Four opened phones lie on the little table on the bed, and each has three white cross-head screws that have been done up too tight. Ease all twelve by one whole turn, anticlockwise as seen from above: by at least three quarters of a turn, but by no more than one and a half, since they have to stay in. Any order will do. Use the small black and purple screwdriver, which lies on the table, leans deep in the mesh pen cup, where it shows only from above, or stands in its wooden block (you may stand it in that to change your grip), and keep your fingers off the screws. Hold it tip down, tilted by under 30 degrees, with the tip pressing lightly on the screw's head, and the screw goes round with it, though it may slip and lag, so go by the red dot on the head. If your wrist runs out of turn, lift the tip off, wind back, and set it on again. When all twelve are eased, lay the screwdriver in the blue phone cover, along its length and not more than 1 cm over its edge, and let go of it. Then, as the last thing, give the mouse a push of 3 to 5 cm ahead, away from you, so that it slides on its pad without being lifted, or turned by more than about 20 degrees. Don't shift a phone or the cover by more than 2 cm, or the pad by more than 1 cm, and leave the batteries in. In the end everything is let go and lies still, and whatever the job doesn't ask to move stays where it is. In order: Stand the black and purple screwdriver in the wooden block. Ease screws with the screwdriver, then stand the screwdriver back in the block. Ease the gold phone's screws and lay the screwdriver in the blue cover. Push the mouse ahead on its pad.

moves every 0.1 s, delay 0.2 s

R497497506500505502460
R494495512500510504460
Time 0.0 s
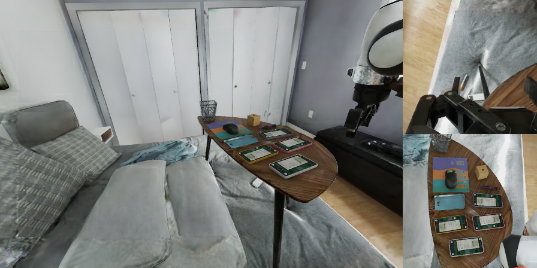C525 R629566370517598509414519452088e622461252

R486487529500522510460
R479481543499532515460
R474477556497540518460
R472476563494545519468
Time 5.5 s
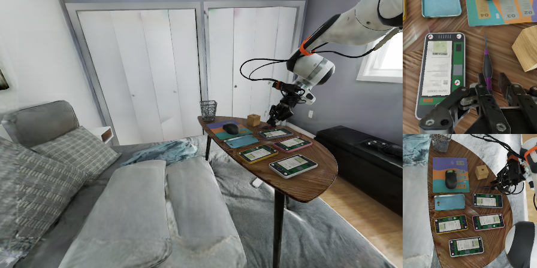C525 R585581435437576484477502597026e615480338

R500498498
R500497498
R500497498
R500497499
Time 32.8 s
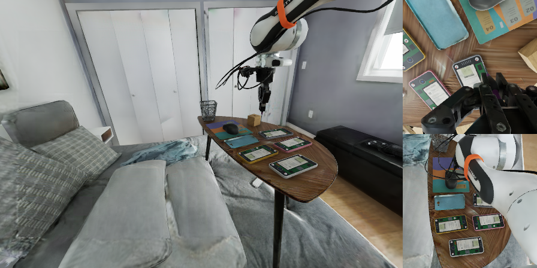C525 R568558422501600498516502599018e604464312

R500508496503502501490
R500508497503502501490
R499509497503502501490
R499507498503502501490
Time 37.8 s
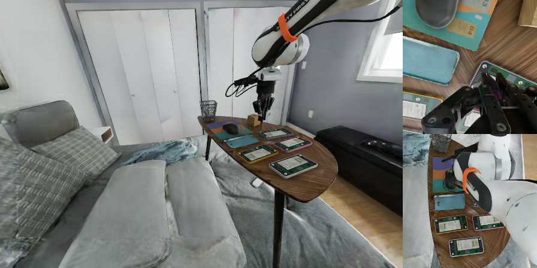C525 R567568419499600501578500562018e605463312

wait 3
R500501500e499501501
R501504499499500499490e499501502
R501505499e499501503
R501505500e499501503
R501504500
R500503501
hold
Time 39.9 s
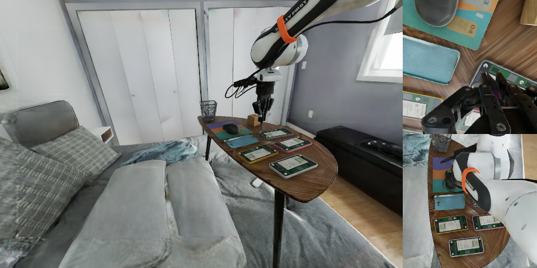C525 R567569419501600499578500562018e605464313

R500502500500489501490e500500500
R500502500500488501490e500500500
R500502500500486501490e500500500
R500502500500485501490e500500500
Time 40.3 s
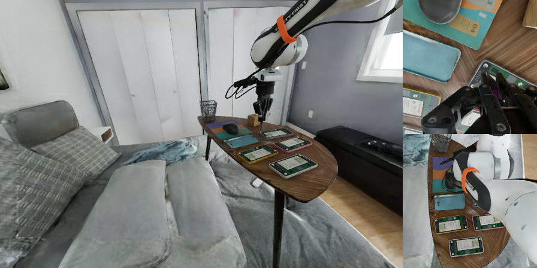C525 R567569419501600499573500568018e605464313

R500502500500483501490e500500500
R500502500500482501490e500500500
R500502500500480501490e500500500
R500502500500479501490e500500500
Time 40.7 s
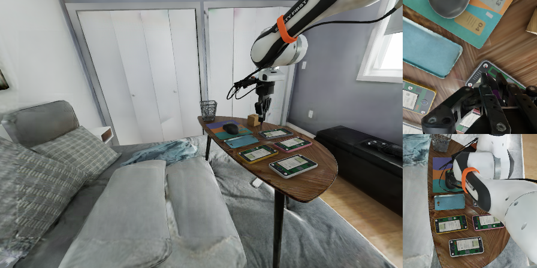C525 R567569419501600499562500578018e605464313

R500502500500478501490e500500500
R500502500500477501490e500500500
R500502500500475501490e500500500
R500502500500474501490e500500500
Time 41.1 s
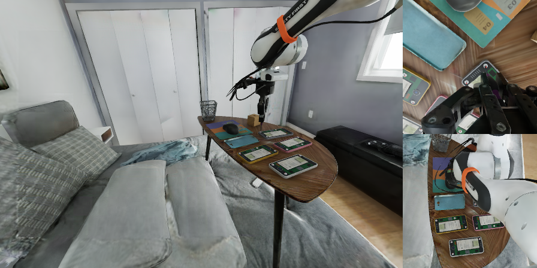C525 R567569419501600499546501589018e605464313

R500502500500473501490e500500500
R500502500500472501490e500500500
R500502500500471501490e500500500
R500502500500470501490e500500500
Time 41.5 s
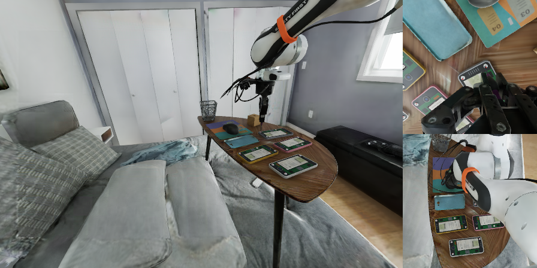C525 R567569419501600499522501598018e605464313

R500502499500469501490e500500500
R500502499500468501490e500500500
R500502499500467501490e500500500
R500502499500466501490e500500500
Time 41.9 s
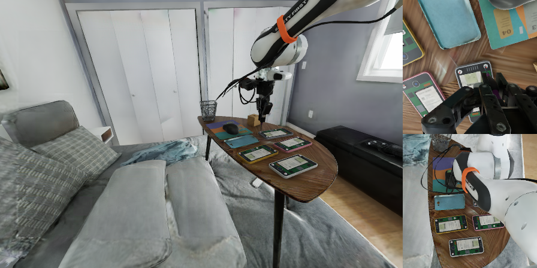C525 R567569419501600499493501600018e605464313

R500502499500466501490e500500500
R500502499500465501490e500500500
R500502499500464501490e500500500
R500502499500464501490e500500500
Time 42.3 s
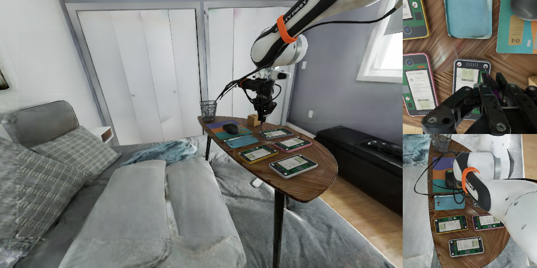C525 R567569419501600499461502592018e605464313

R500502499500463501490e500500500
R500502499500463501490e500500500
R500502499500462501490e500500500
R500502500500461501490e500500500
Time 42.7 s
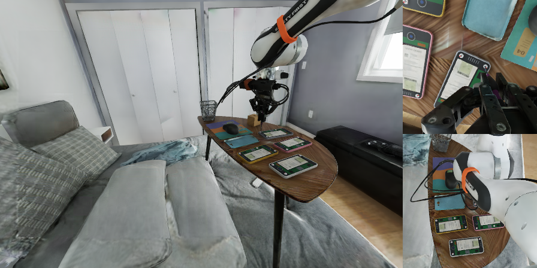C525 R567569419501600498431502573018e605464313

R500502500500461501490e500500500
R500502500500461501490e500500500
R500502500500460501490e500500500
R500502500499460501490e500500500
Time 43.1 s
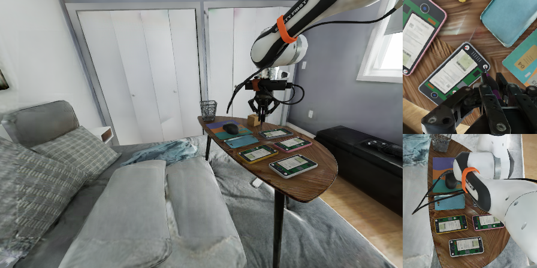C525 R567569419501600498409502542018e605464313

R500502499499460501490e500500500
R501502499499460501490e500500500
R501502499499459501490e500500500
R501502499499459501490e500500500
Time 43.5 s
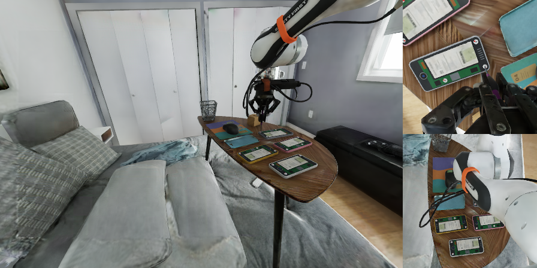C525 R567569419502600499400502504018e605464313

R501502499499459501490e500500500
R501502499499459501490e500500500
R501502499499459501490e500500500
R501502499499460501490e500500500
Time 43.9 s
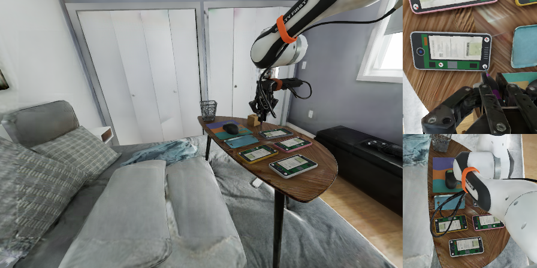C525 R568569419502600499406501465018e605464313

R501502500499460501490e500500500
R501502500499460501490e500500500
R501502500499460501490e500500500
R501502500500460501490e500500500
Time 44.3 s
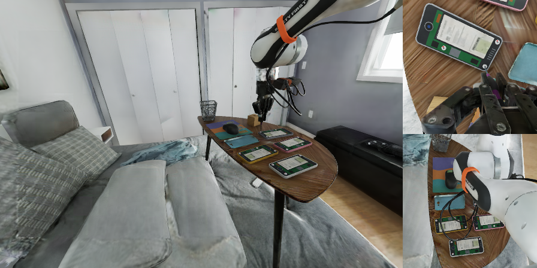C525 R568569419502600499427501431018e605464313

R500502500500460501490e500500499
R500502500500460501490e500500499
R500502500500461501490e500500499
R500502500500461502490e500500499
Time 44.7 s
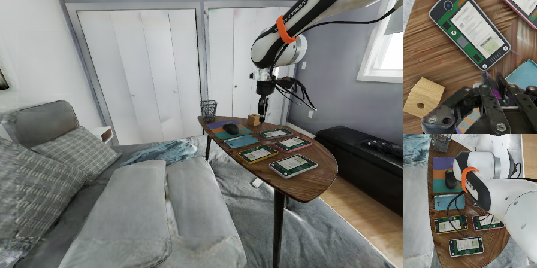C525 R568569419502600499459500409018e605464313

R500502500500462502490e500500499
R500502500500462502490e500500500
R500502500500463502490e500500500
R500502500500463502490e500500500
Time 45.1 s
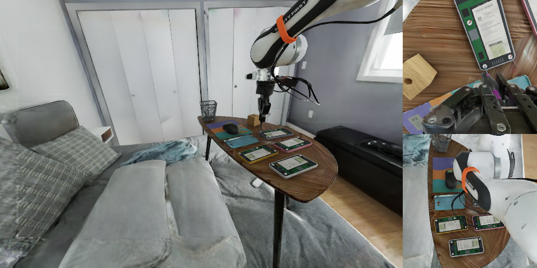C525 R568569419502600499496499400018e605464313

R500502500500464502490e500500500
R500502500500465502490e500500500
R500502500500466502490e500500500
R500502500500466502490e500500500
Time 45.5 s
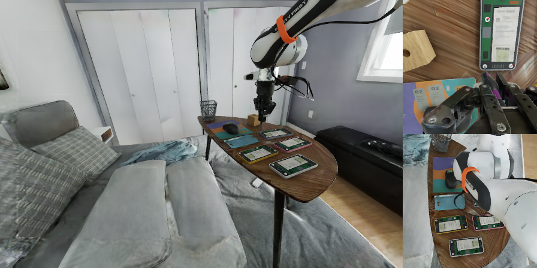C525 R568569419502600499531499405018e605464313

R500502500500467502490e500500500
R500502500500468502490e500500500
R499502500500469502490e500500500
R499502500500470502490e500500500
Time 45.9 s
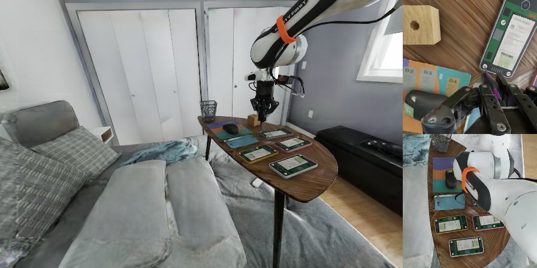C525 R568569420502600500560499420018e605464313

R499502500500470502490e500500500
R499502500500471502490e500500500
R499502500500472502490e500500500
R499502500500474501490e500500500
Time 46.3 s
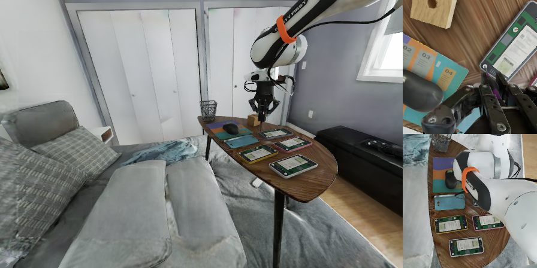C525 R568569420501600500580499440018e605464313

R499502499500475501490e500500500
R499502499500476501490e500500500
R499502499500477501490e500500500
R499502499500478501490e500500500
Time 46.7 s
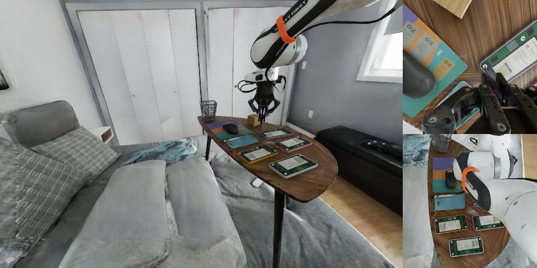C525 R567569420501600500592499461018e605464313

R499502499500479501490e500500500
R500502499500480501490e500500500
R500502499500482501490e500500500
R500502499500483501490e500500500
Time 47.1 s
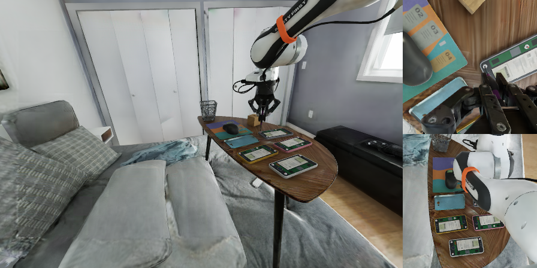C525 R567569420501600500598499480018e605464313

R500502499500485501490e500500500
R500502499500486501490e500500500
R500502499500488501490e500500500
R500502499500489501490e500500500
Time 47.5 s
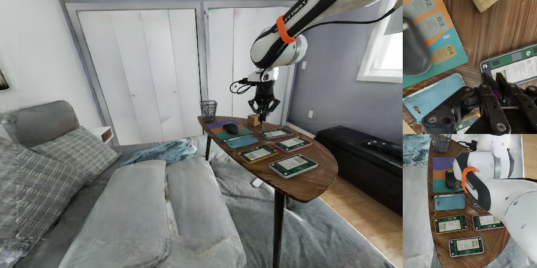C525 R567569420501600500600499494018e605464313

R500502499500491501490e500500500
R500502499500493501490e500500500
R500502499500494501490e500500500
R500502499500496501490e500500500
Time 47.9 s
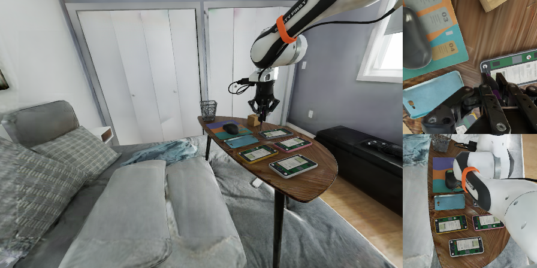C525 R567569420501600500600499502018e605464313

R500502499500497501490
R500502499500497501490
hold
hold
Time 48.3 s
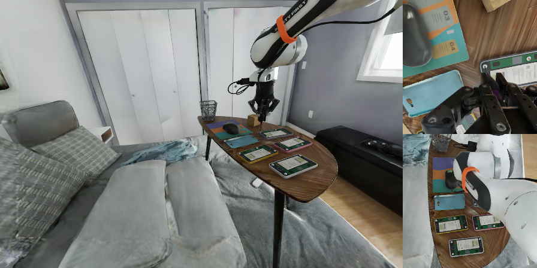C525 R567569420501600500600499505018e605464313

hold
hold
hold
hold
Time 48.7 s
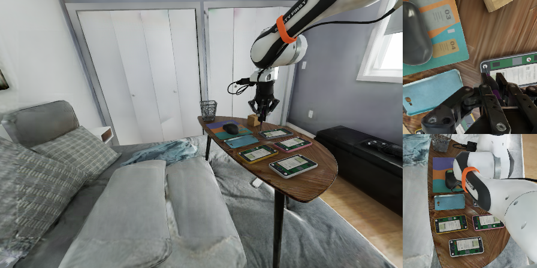C525 R567569420501600500600499506018e605464313

R500490499
R500478499
R500473499
R500468499
R500472496500525501490
R501476492500548501490
R501481489500568501490
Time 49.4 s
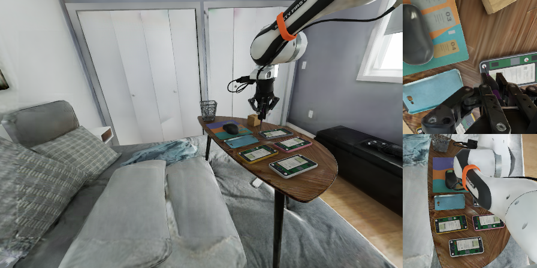C525 R567566421501600500600499503018e605464313

R500484488500574501490
R500485488501558501490
R500486487501561501490
R501486486501565501490
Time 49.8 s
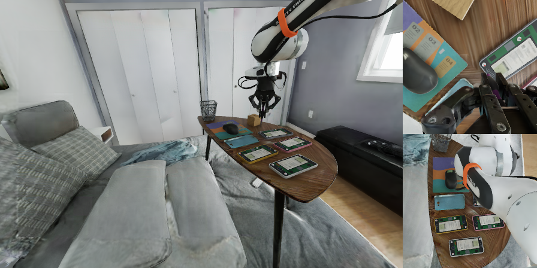C525 R568565420501600499583499444018e605463312

R501485487501553501490
R501486487501557501490
R501486486502562501490
R501486488502551501490
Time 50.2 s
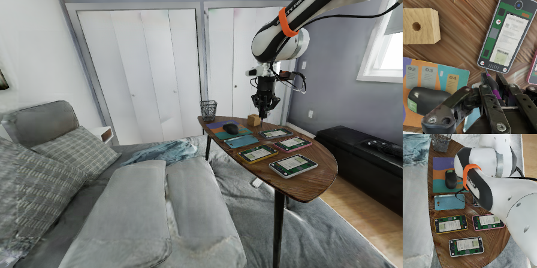C525 R568565419501600499541498409018e605463311

R500486487502557501490
R501487488502562501490
R500487490503552501490
R500488489503557501490
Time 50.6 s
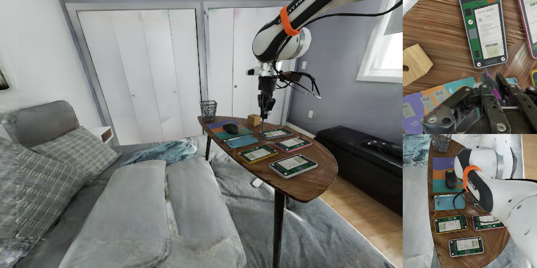C525 R569565417501600498485498401018e606462310

R500488490503562501490
R500488491503551501490
R501488491503556501490
R501488491504562501490
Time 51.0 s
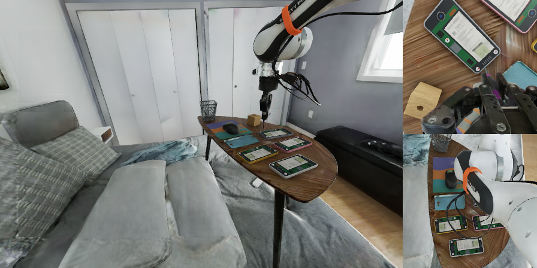C525 R569565415501600497435499424018e606462309

R501488492504551501490
R500488490504557501490
R501488490503562500490
R501488491503551500490
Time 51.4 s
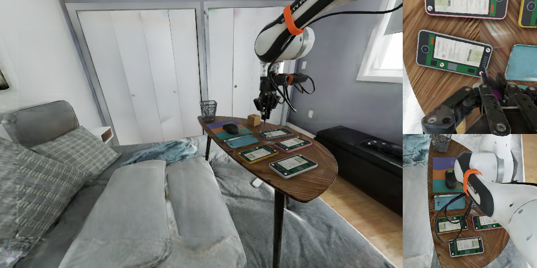C525 R569565414501600498406500467018e606461308

R501489491503557500490
R502490491503562500490
R502489491503551500490
R502490491504557500490
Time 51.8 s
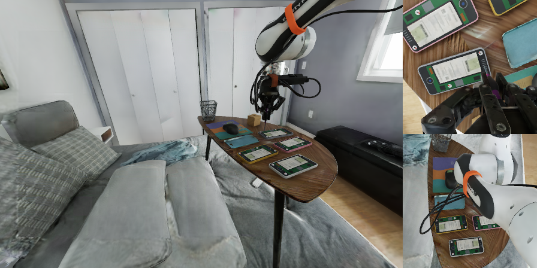C525 R569565412501600497403501523018e607461306

R502489490504562500490
R502489491504551500490
R503489490503557500490
R503490490503562499490
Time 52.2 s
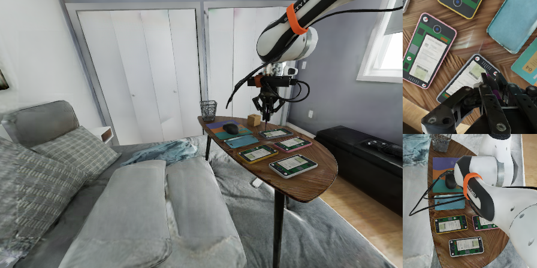C525 R569566411500600497429502571018e607460305

R503490491503551499490
R503490491503556499490
R503490491503562499490
R502490491503551499490
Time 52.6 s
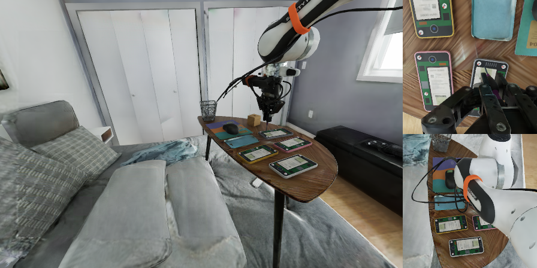C525 R569566409500600497475503597018e608460304

R502489493504532500490
R501489494504516500490
R502489495504509500490
R501489495503505500490
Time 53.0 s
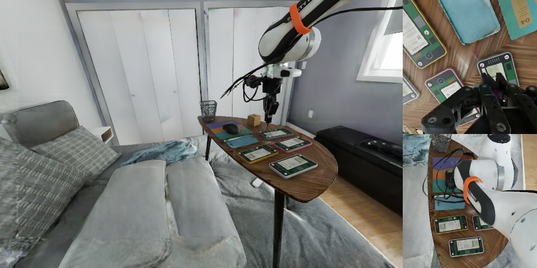C525 R570566408500600497514503599018e608460303

R501489496503504500490
R501489496503502500490
R502492497
R502496498
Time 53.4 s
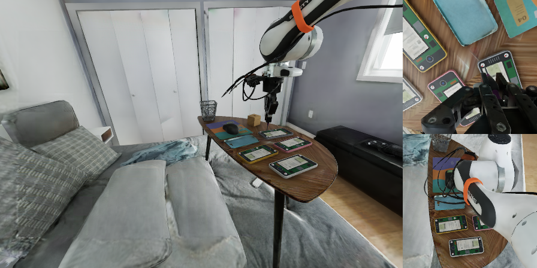C525 R569564408499600499519501598018e609459301

R502500499
R501502501
R501503502
R500502503
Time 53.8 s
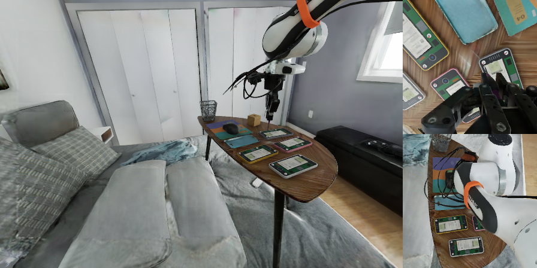C525 R570563407499600501519499598018e610458299

R499501503
R499501503
R499501503
R499501503
R499501503
R499501503
R499501503
R499500502
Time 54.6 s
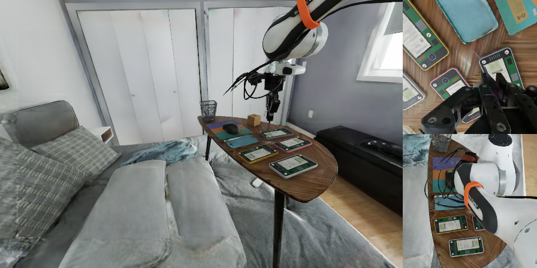C525 R570563407499600501519499598018e610459299

hold
hold
hold
hold
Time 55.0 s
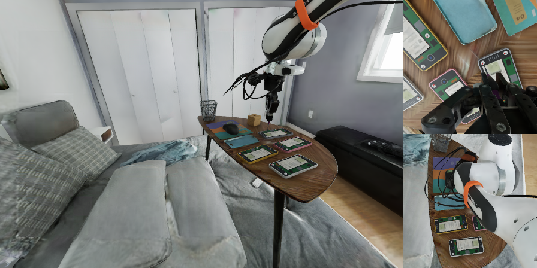C525 R570563407499600501519499598018e609459300

hold
R500500499499502500490e500500500
R500502499499508500490e500500501
R500504499499517500490e499500502
R500506499499527500490e499501502
R500508499499534500490e499501503
R500510499500539500490e498501503
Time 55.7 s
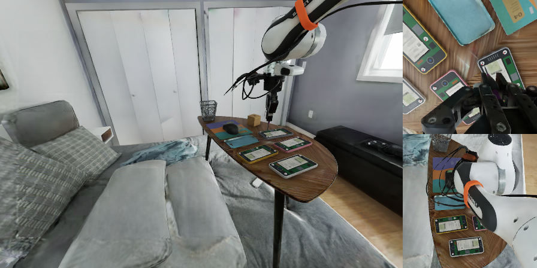C525 R570564408500600500530500595018e609459300

R499510499500540500490e498501503
R499510500500538500490e499501502
R499509499501532500490e499500502
R499507500501524501490e500500500
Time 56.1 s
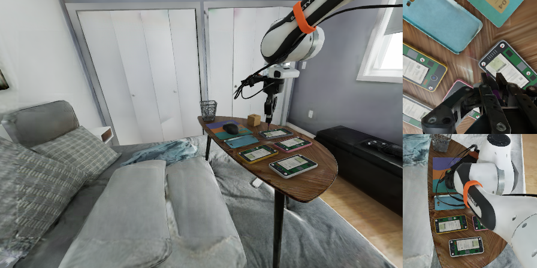C525 R570566407500600499563500578018e609459302

R499505499501515501490e500500499
R500503498501509501490
R499502498501506501490
R499502498501504501490
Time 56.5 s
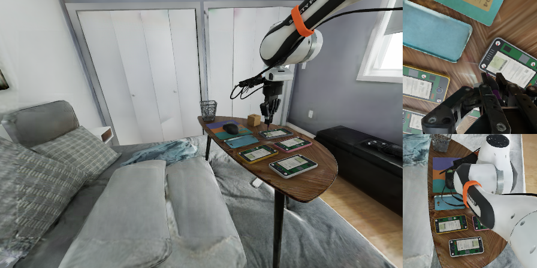C525 R570568408500600499575500566018e608460302

R498502497501503501490
R499501497
R499501497
R500499497
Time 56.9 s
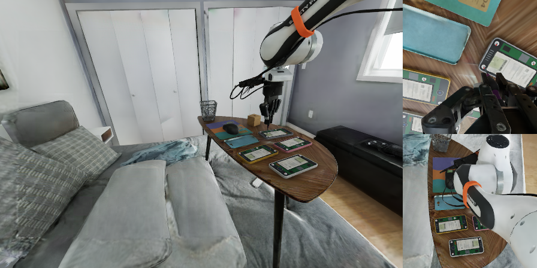C525 R570568408500600500577500564018e608460302

R500498498
R500497498
R500497498
R500498498
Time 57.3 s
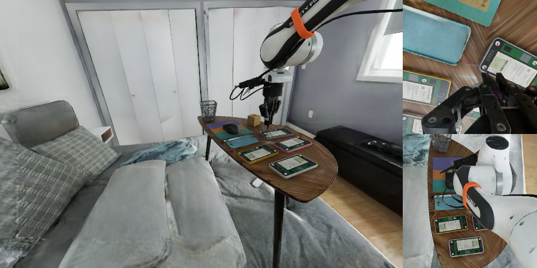C525 R570569408500600500578500563018e608459302

R500498498
hold
hold
hold
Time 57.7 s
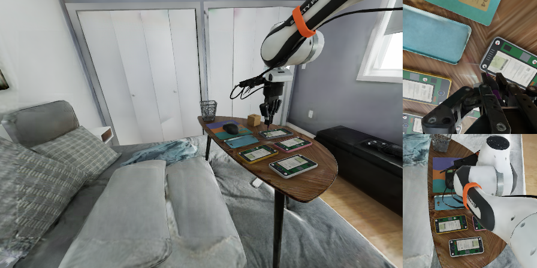C525 R570568407499600501578500563018e609459302

hold
R500502500e499501502
R500505499499500499490e498501504
R500506499e498501505
R500506500e498501505
R500504501
R500503503
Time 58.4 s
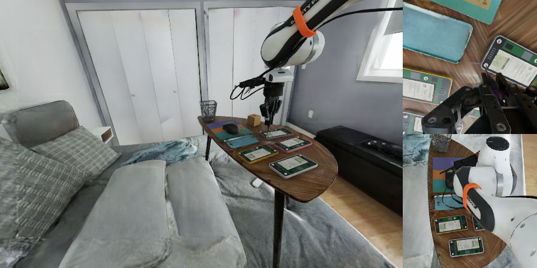C525 R570569406500600500578500563018e609459301

R500503503
R500503503
R500502503
R500503503
R500502503
R500502503
R500501503
R500500503
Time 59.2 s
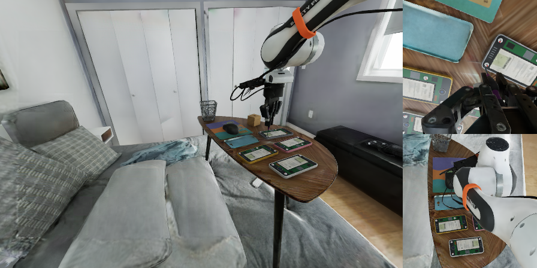C525 R570570406500600499578501563018e609459302

R500500503
R500500503
R500500502
hold
hold
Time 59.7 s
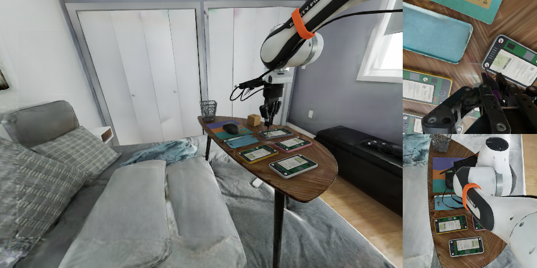C525 R570570407500600500578500563018e608459302

hold
Re500500501
Re500500501
Re500500501
Re500500501
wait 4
R501501499e500500501
Re500500501
R501502499e500500502
Re500500502
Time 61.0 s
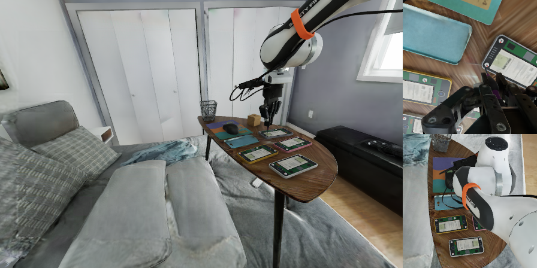C525 R570570407500600500578500563018e608459302

hold
hold
hold
hold
